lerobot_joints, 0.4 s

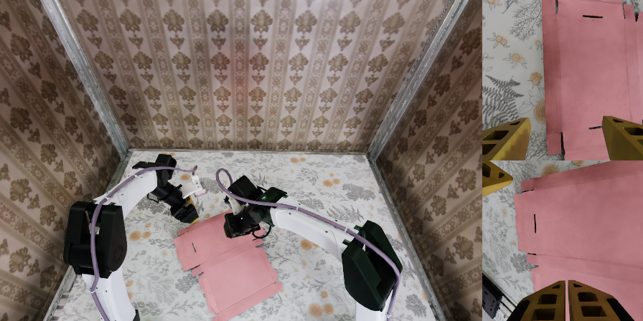R joints 46 109 87 -43 -17 25, 284 51 123, 7 48 -88, 42 -81 -41, 0. L joints -6 110 84 -59 30 53, 367 183 102, 2 -51 -86, -87 -43 24, 56. Camera -81 7 856, 67 2 -74, 3 -100 0
{"right_j1.pos": 45.7, "right_j2.pos": 109.2, "right_j3.pos": 87.0, "right_j4.pos": -43.3, "right_j5.pos": -16.5, "right_j6.pos": 24.8, "right_grip.pos": 0, "left_j1.pos": -6.0, "left_j2.pos": 109.8, "left_j3.pos": 84.4, "left_j4.pos": -59.0, "left_j5.pos": 30.4, "left_j6.pos": 53.0, "left_grip.pos": 60}

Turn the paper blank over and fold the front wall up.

{"right_j1.pos": 52.7, "right_j2.pos": 116.0, "right_j3.pos": 86.3, "right_j4.pos": -33.7, "right_j5.pos": -9.1, "right_j6.pos": 31.0, "right_grip.pos": 0, "left_j1.pos": -7.7, "left_j2.pos": 104.5, "left_j3.pos": 70.5, "left_j4.pos": -40.7, "left_j5.pos": 26.1, "left_j6.pos": 50.3, "left_grip.pos": 60}
